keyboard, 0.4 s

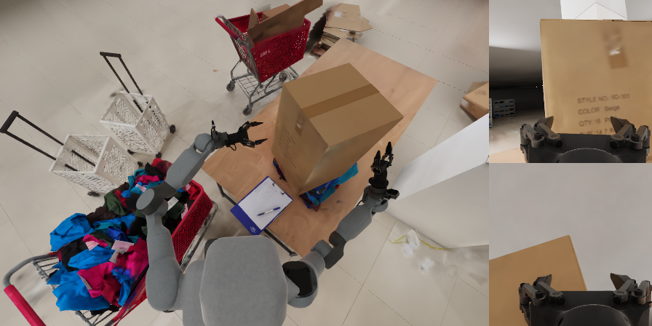R 586 722 442, -22 -82 54, 79 17 58, 89. L 93 774 563, 97 -17 17, 19 9 -98, 89. Camera 1284, 0 89 45, 100 0 0

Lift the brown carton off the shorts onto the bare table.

R> a2 r8 w1 q1 l2 L> d12 r32 w26
